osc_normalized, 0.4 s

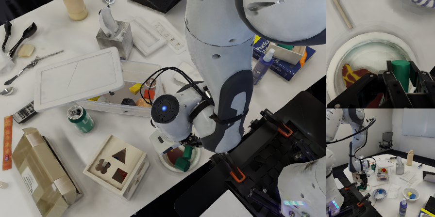R 314 106 42, -10 -26 -96, -80 -56 23, 28. Camera 171 345 830, 35 -29 -89, -64 -77 0

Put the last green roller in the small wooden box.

[0.067, -0.384, 0.320, 0.030, -0.052, -0.255, 1.00]
